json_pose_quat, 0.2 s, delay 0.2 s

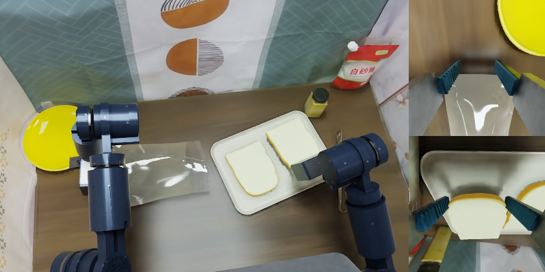R 360 -283 44, 24 7 -97, -26 97 1, 85. L 411 277 68, 0 20 -98, 100 -6 -1, 52. Camera 100 41 971, 38 -6 -92, -15 -99 0
{"right": {"position": [0.360, -0.283, 0.044], "rotation": [0.127, -0.130, 0.983, 0.019], "gripper": 0.085}, "left": {"position": [0.411, 0.277, 0.068], "rotation": [0.071, -0.726, -0.681, -0.069], "gripper": 0.052}}

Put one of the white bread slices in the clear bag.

{"right": {"position": [0.365, -0.237, 0.053], "rotation": [0.123, -0.295, 0.946, 0.041], "gripper": 0.072}, "left": {"rotation": [0.072, -0.725, -0.682, -0.069], "gripper": 0.050}}
